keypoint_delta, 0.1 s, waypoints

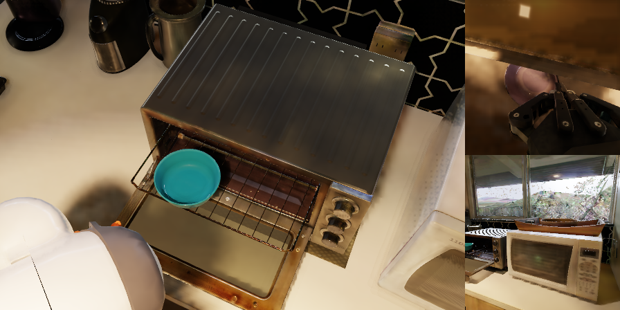R -384 1063 291, 11 99 -2, -97 11 23, 4. Camera 1145, 0 84 54, 100 0 0

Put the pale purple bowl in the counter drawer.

R501500498515498496483502503
